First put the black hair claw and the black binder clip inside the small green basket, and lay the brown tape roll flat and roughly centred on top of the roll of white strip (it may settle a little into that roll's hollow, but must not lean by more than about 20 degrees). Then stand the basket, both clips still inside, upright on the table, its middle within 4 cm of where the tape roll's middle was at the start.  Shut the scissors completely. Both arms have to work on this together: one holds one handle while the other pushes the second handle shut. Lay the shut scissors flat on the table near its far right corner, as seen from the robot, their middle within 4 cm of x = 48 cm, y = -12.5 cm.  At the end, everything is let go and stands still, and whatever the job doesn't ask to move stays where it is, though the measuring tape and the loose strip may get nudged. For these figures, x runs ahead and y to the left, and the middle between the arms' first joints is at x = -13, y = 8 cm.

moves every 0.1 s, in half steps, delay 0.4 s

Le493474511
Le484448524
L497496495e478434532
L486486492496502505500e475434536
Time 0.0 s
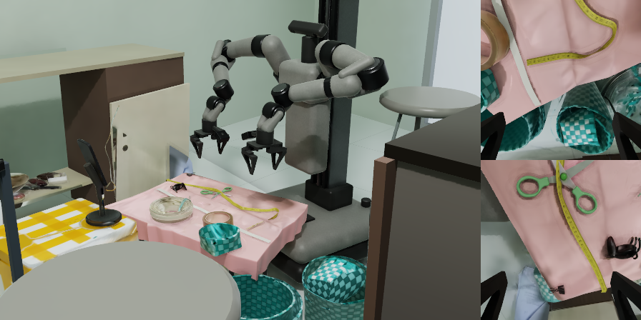C520 R468676740499600500418499443089e482589816 L517663666497600500584503554089e594578653

L488488496e474442534
L489490497
L489498497
L496504493
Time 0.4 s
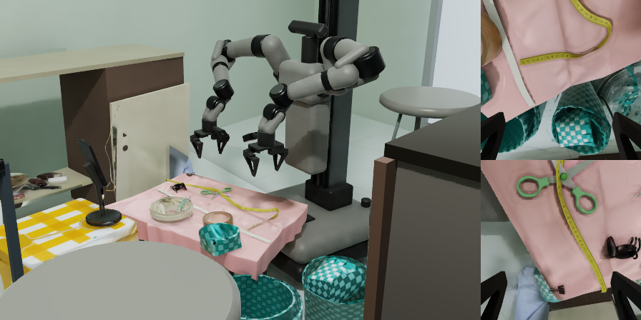C520 R468676740499600500418499443089e482589816 L518664666499600500584501555089e592571657

L500504496
hold
hold
hold
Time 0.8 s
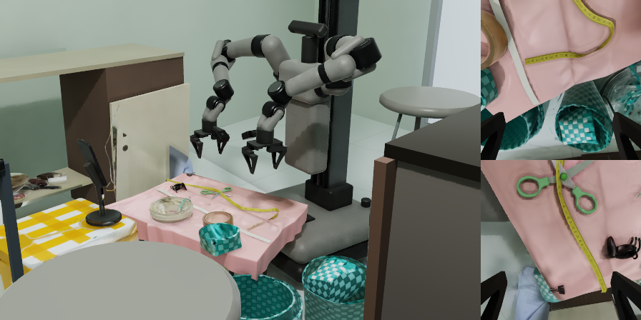C520 R468676740499600500418499443089e482589816 L517663666498600499584502554089e590566659

hold
hold
hold
hold
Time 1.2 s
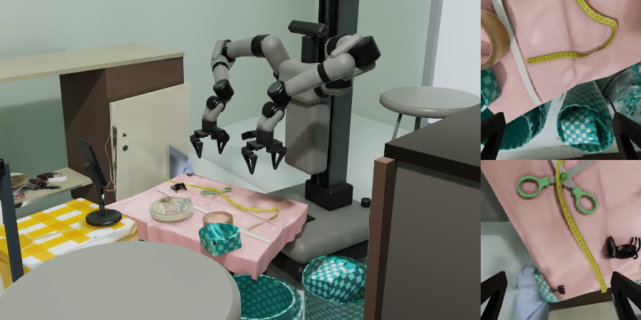C520 R468676740499600500418499443089e482589816 L517663666497600499584503554089e589565660

R487512517500486500500 L519510500500506500500
R474524534500472500500 L537518499500510500500
R463534558503452501491 L564530494499526498500
R465536561504436500491 L573532497501540497500
R468534559504428500488 L575532496501536495500
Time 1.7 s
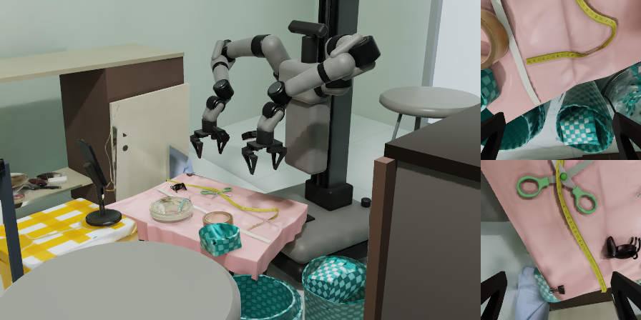C520 R467677740498600498422497437089e484588817 L519665666498600500585502552089e592565661

R470530554504428500494e511484507 L560526494498530497500
R471528548503426501490e502494499 L541520494497518499500
R466524540501426502493 L531516497499508498500
R469522533498424501489 L512506497
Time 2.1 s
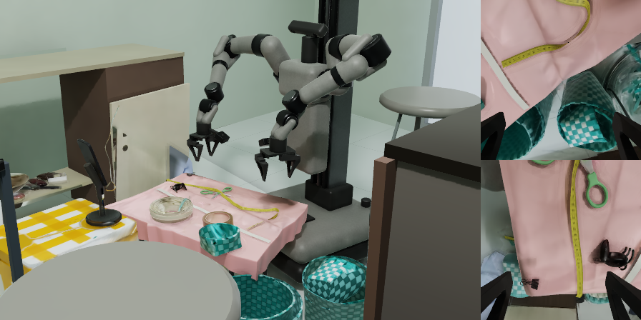C520 R461684750500600499459499409075e488585821 L533672665500600501595500531089e600565664

R470528535500426500493 Le515512498
R473532540502426499490 L498498497e514512496
R471534537499424498493
R472534536499434498491 L505502501
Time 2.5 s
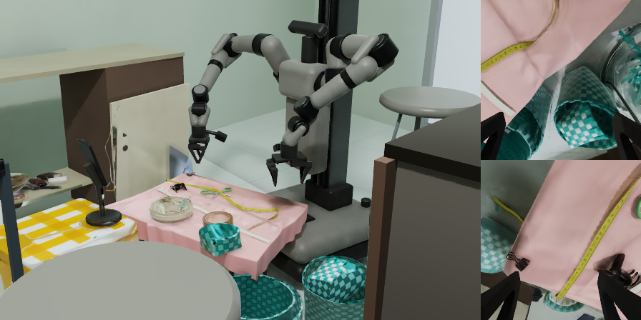C520 R454689760500600500511500401061e487585821 L538675665501600500597499525089e604565665

R474536537501444497495
R481532530501464497500
R485528525501480497500
R496516512499492498500
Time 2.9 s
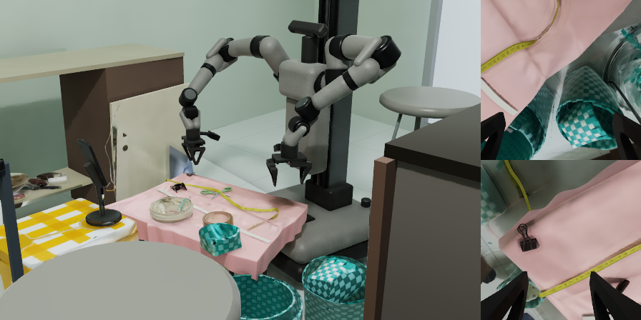C520 R449694767500600500554500416050e484589819 L537674665500600501597500524089e605566665

R497506502
hold
hold
R496514500
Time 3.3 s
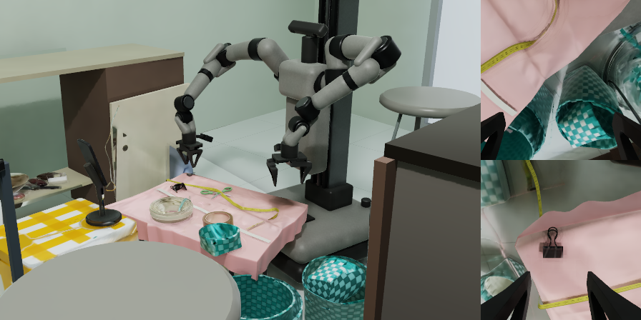C520 R446699773501600500568499427048e482593818 L538674665500600500597499524089e605566665

R490528504
R494538501
R498536497
R499528494
R497524495
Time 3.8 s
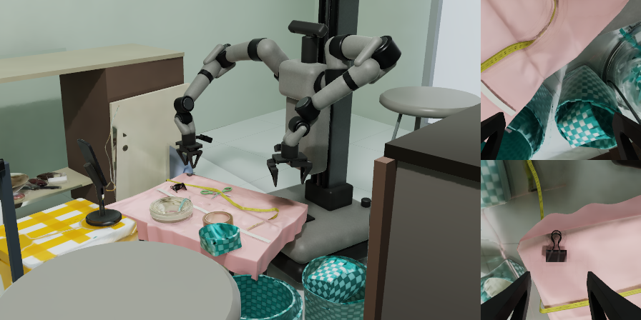C520 R445701773501600500568500427048e482595817 L538674665501600500597499524089e605566665

R496520498
R497516495
R497510495
R497504495
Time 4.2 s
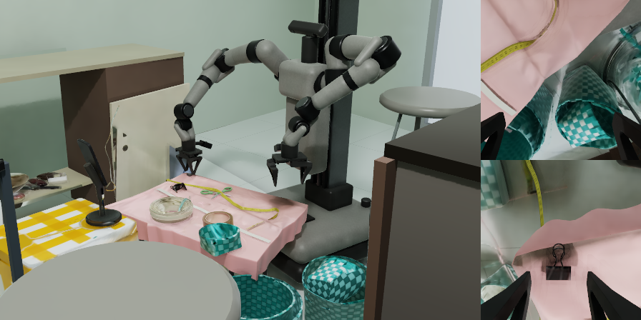C520 R445707774502600501568499427048e481599816 L538674665500600500597500524089e605566665

R495502496498500501495
R496502498500500500495
R496502498501500502490
R496500498501500502490
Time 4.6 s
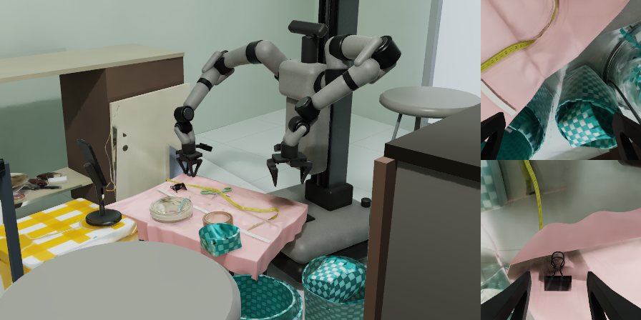C520 R445709773502600501568499427048e480600815 L538674665500600500597500524089e605566665

R497500499500500500490
R499500498500500500490
R500500500500500500490
R501500502500500500490
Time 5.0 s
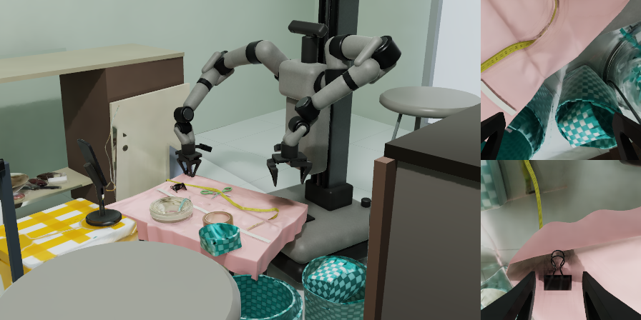C520 R445710773501600501568500427033e480601815 L538674665500600500597500524089e605566665

R501500502500500500490
R501500502500500500490
R501500502500500500495
R501500502500500500495
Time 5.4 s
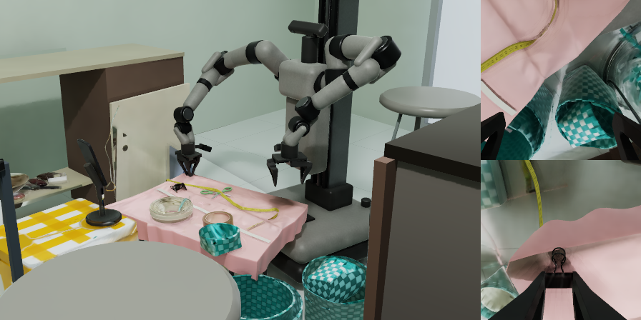C520 R444710773501600500568499427021e480601815 L538674665500600500597500524089e605566665

R500500500500500500495
R500500500500500500505
hold
hold
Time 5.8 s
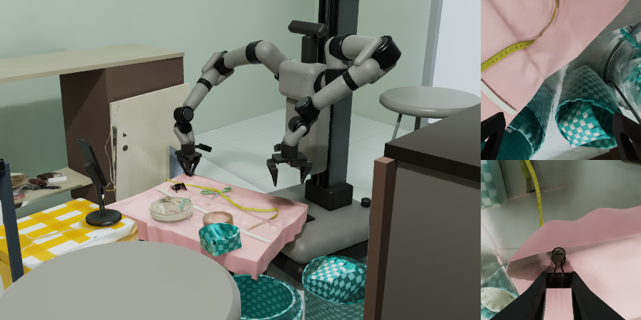C520 R444710773501600500568499427021e480600815 L538674665500600500597500524089e605566665

R501472497
R501444495
R509430450496510500500
R518434414491520501500
R536454382487522498500
R536466370487522498500
R536474370489522497500
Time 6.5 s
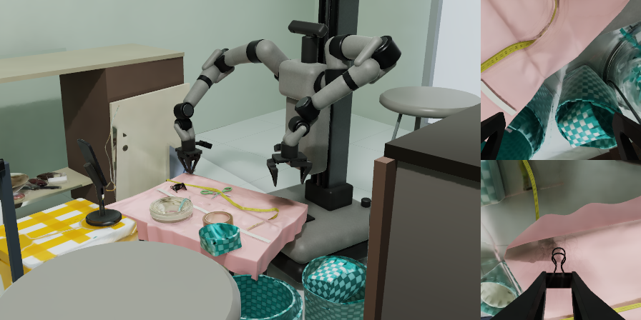C520 R444702770500600499565499424021e480598815 L538674665500600500597500524089e605566665

R536476370486520497500
R537480369486520497500
R538482371489522497500
R542484369489522497500
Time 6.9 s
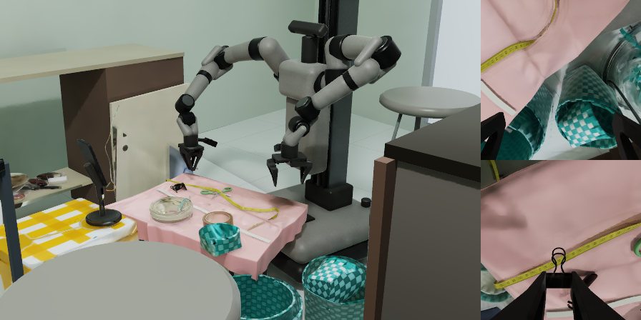C520 R450694746500600491552492415021e479596812 L538674665500600500597500524089e605566665

R544486368486520497500
R545488370486520497500
R545490370488520496500
R546492369487520494500
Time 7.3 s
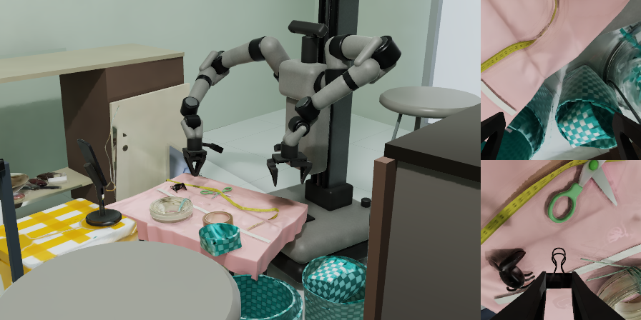C520 R456690717497598481535483408021e475602803 L538674665500600500597500524089e605566665

R544490365487520494500
R537492369488522496500
R541494367489520497500
R541496367489520497500
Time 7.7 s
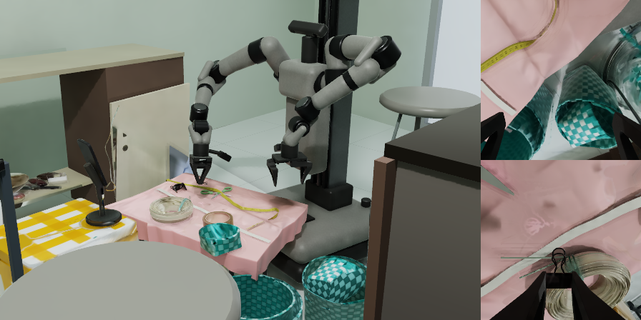C520 R463689695495596474523476406021e472610792 L538674665500600500597500524089e605566665

R540494366487520498500
R540496366487520498500
R543498366489518497500
R543500366489518497500
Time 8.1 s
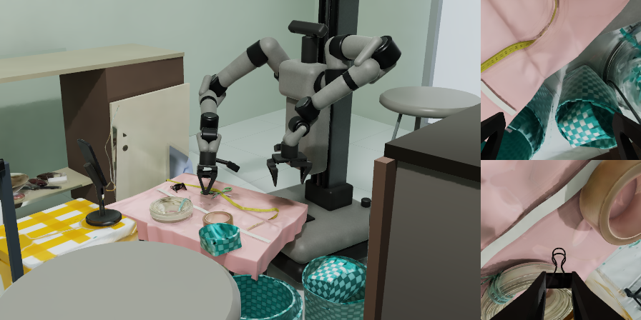C520 R469689670492594468507469405021e473620774 L538674665500600500597500524089e605566665

R544500365489518497500
R544502380489514497500
R541502395491510496500
R529504424493504497500
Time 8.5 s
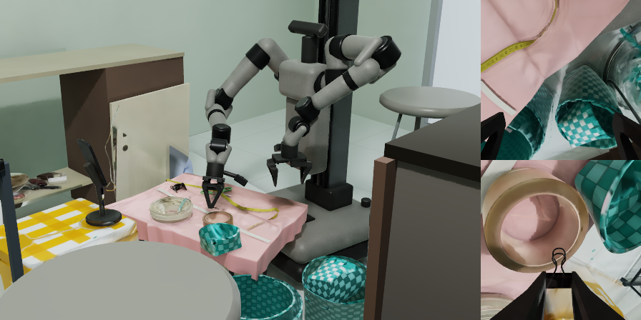C520 R475690642486592463492462408021e483627751 L538674665500600500597500524089e605566665

R522506447
R517500471
R508500490
R504498495
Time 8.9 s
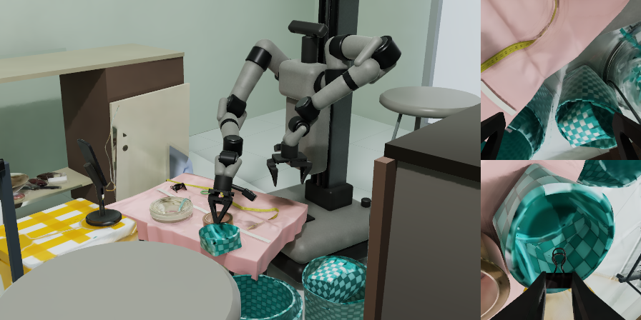C520 R480692625484590460485458411021e492628735 L538674665500600500597500524089e605566665

hold
hold
R492514495497500499500
R485530491496502500500
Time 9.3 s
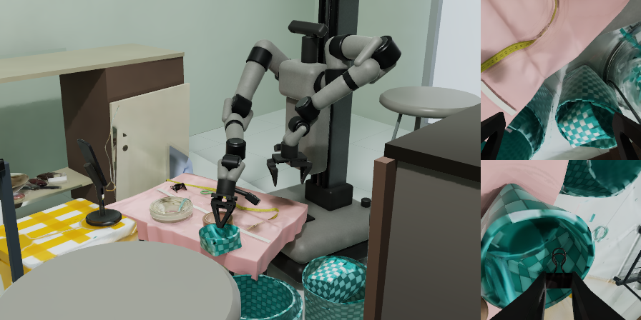C520 R482692622485590459485457411021e496627730 L538674665500600500597500524089e605566665

R492540495
R507536496
R512524493
R507518493
R507514496
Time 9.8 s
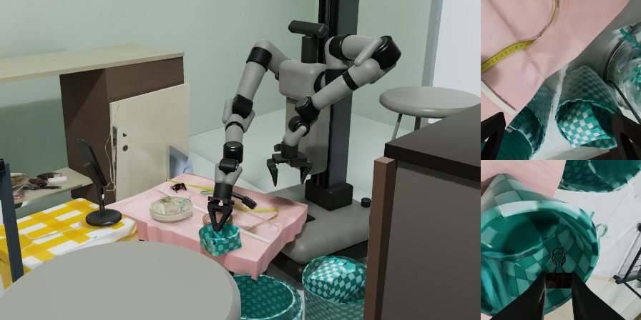C520 R478699622484589458484456412021e498627728 L538674665500600500597500524089e605566665

R505510497
R507502496500498500514
R504498495500498500512
R505496497500498500508
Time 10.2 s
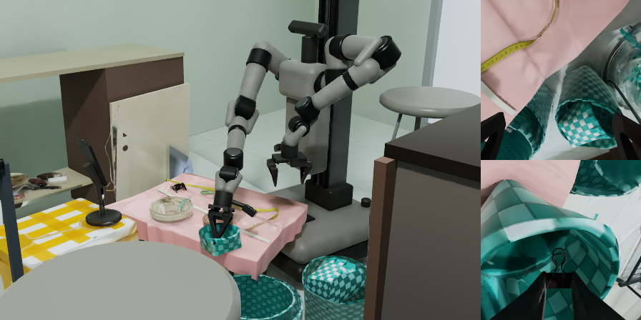C520 R479702621484589458485456412021e500627726 L538674665500600500597500524089e605566665

R503498498
hold
hold
hold
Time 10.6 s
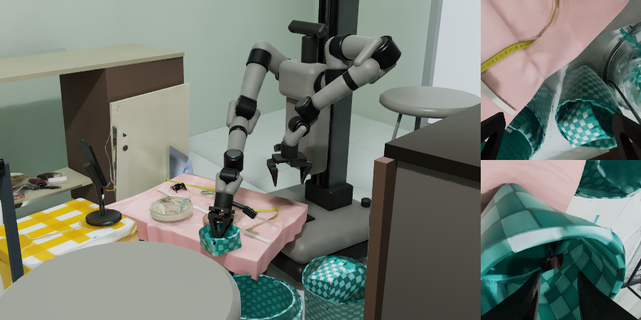C520 R479703621484589458485456412032e501626725 L538674665500600500597500524089e605566665

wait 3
R499470503500502500500
R501440506502504499500
R501426551517522490500
R500438600532542480500
R508480636540550473500
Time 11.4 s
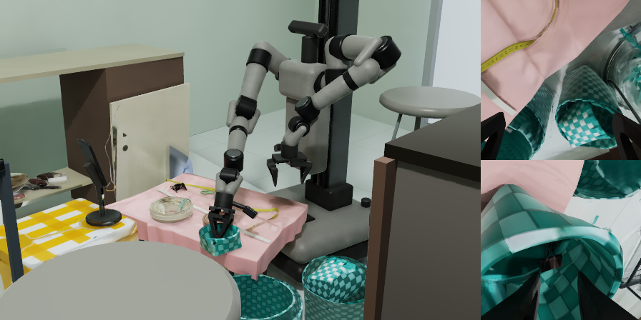C520 R481701621485589458485456412032e499626727 L538674665500600500597500524089e605566665

R506508644542554472500
R505530628538546477505
R508538605529536482505
R509534569516522488500
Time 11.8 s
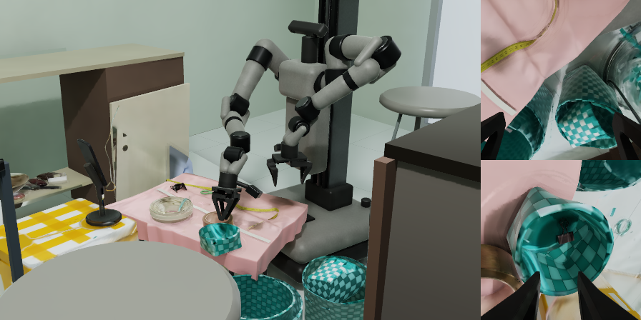C520 R484687635489596476460473412032e492627735 L538674665500600500597500524089e605566665

R508530544509510492500e489494513
R505520523504504495500e493490504
R498506508
R490496499
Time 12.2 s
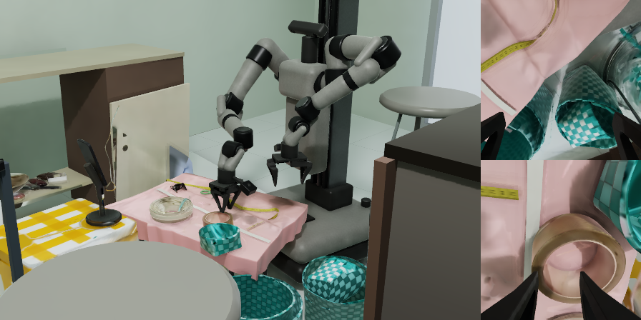C520 R486694656499600498436498423035e487627742 L538674665500600500597500524089e605566665

R492498498
R493498500
R495498499
hold
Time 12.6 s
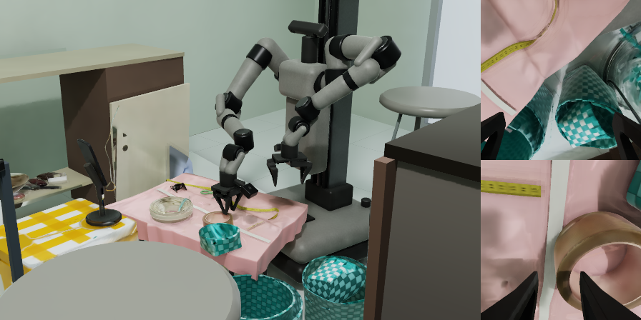C520 R487697659501600500436500423035e486627743 L538674665500600500597500524089e605566665

hold
hold
hold
R489504502
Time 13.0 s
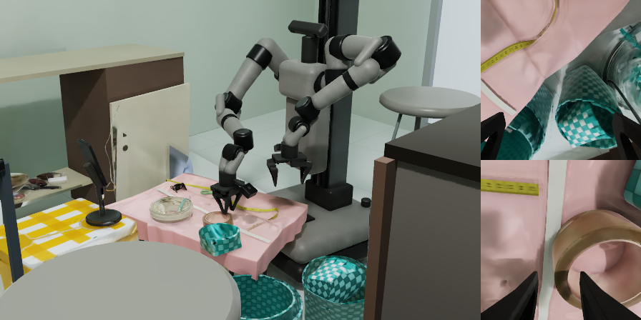C520 R487697659500600499435500424035e486627743 L538674665500600500597500524089e605566665

R480510505
R484526505
R496538505
R508540502
R509534499e509506492
R509520495e508500490
R511514495
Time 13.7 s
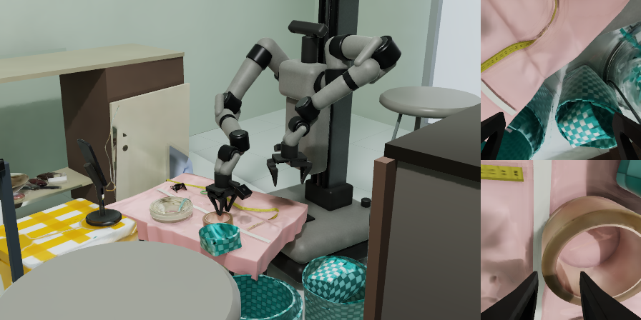C520 R482700660499600500434499425035e486628743 L538674665500600500597500524089e605566665

R511508495502496499465
R511504495502496499465
R511502498500496500478
R512502500500496500484
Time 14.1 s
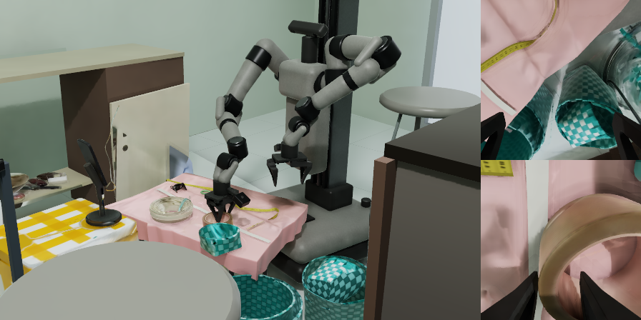C520 R482705660499600500433499426029e487629743 L538674665500600500597500524089e605566665

R510502501500496500484
R511502498499496498484
R506502499
R506500499
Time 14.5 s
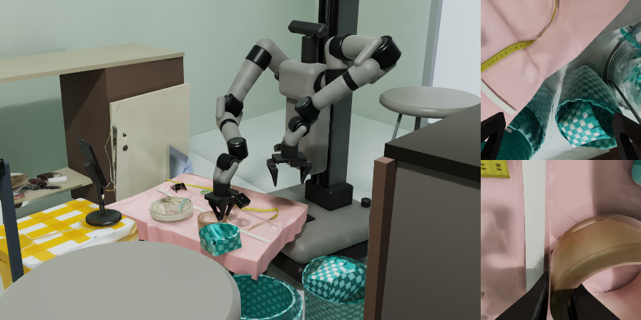C520 R482705660499600500434499425017e487629742 L538674665500600500597500524089e605566665

hold
hold
hold
hold
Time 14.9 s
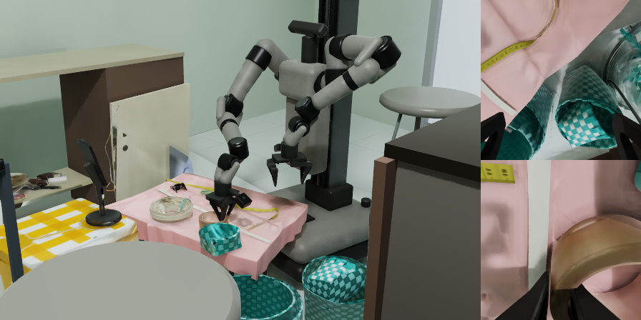C520 R483705659500600499435499424017e487629742 L538674665500600500597500524089e605566665

R496478509
R494456518
R488426533
R478406544
R446426554
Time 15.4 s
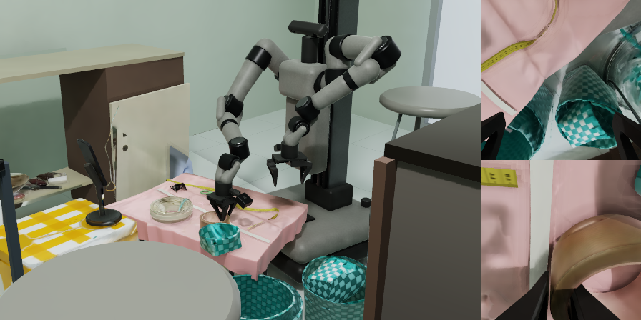C520 R484703660500600498436499423017e485627745 L538674665500600500597500524089e605566665

R416456558e459448556
R395488566504506500490e465458561
R391496567
R395498559
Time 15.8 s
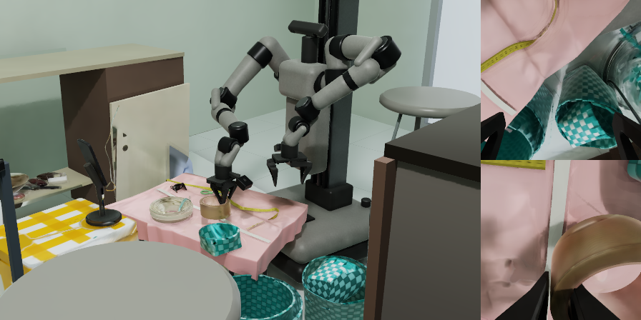C520 R482689665500600497437498423017e480622751 L538674665500600500597500524089e605566665

R401504560
R411508554
R421510548
R446510535
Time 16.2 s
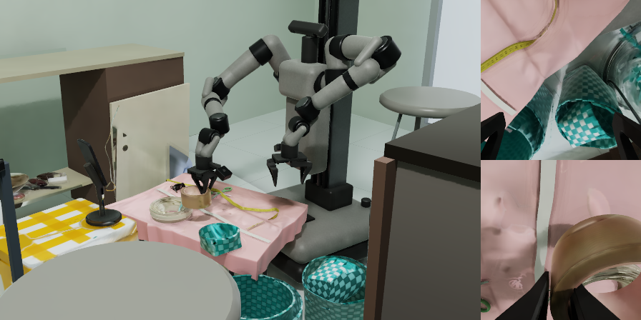C520 R463689678500600500435500424017e474616762 L538674665500600500597500524089e605566665

R463506525
R478500511
R489496502
R495496499
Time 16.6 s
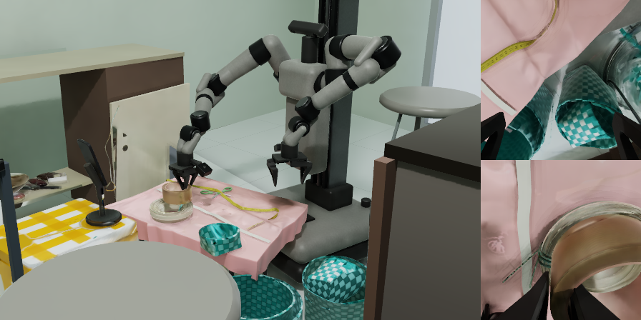C520 R448690688500600500435500424017e472614770 L538674665500600500597500524089e605566665

R495496499
R496496498
R496496498
R497498499
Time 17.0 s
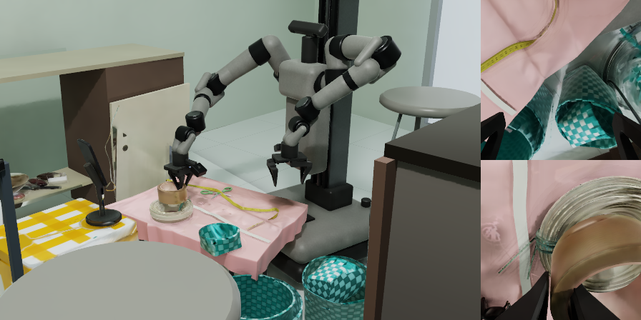C520 R446691689500600500435500424017e471614771 L538674665500600500597500524089e605566665

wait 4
R494510494
R489520486
R493524488
R502524492
R501520495
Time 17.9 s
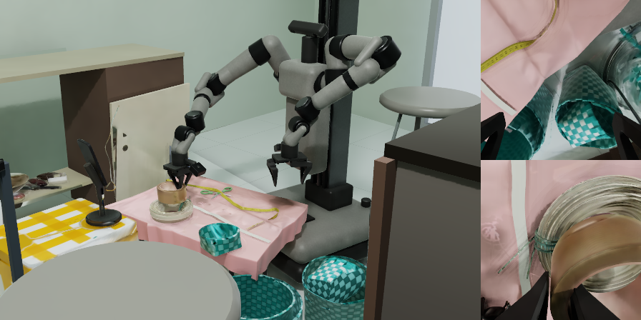C520 R445691689500600500434500425017e472615771 L538674665500600500597500524089e605566665

R498518497
R500512496
R500508500
R499508503501498502517
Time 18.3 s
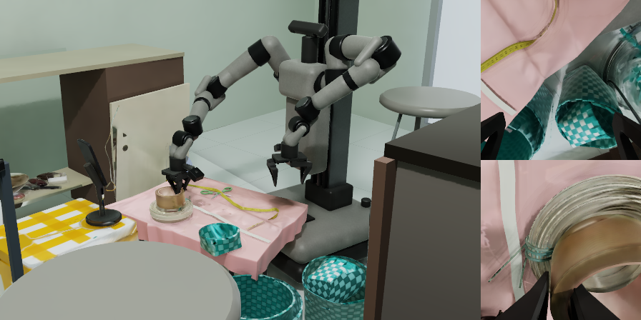C520 R444696688501600500434501425017e472617769 L538674665500600500597500524089e605566665

R499506503501498502517
R499506503501498502516
R499504503
R499504503
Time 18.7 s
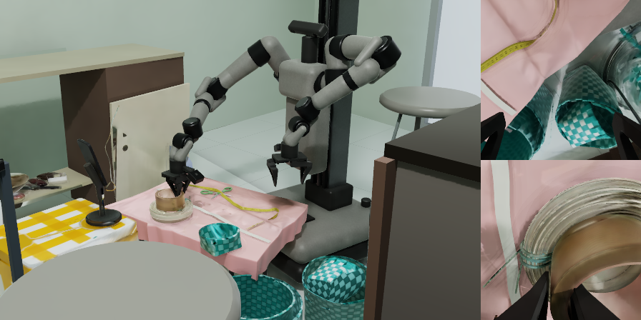C520 R444697687501600499434500425017e473618768 L538674665500600500597500524089e605566665

hold
hold
hold
hold
